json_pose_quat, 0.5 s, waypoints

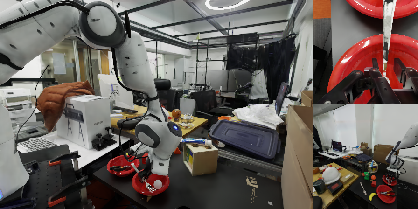R 476 -7 42, -13 49 -86, 97 26 0, 30. Camera 151 -569 546, 57 80 -21, 81 -58 -1
{"arm": {"position": [0.476, -0.007, 0.042], "rotation": [0.208, -0.588, -0.765, -0.159], "gripper": 0.030}}

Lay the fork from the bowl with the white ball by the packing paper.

{"arm": {"position": [0.476, -0.007, 0.044], "rotation": [0.206, -0.585, -0.769, -0.156], "gripper": 0.000}}
